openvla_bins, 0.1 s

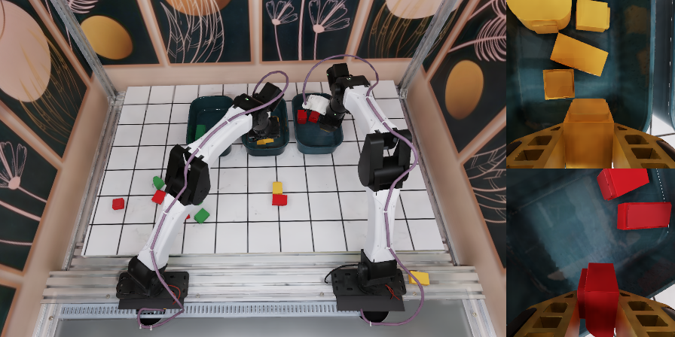R 252 -156 1071, -3 24 97, 40 -89 23, 22. L 49 -114 1055, 22 16 96, 97 -10 -21, 29. Camera 956, -2 -50 -87

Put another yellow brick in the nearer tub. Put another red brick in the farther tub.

128 128 140 127 129 130 0 127 132 134 126 126 129 0
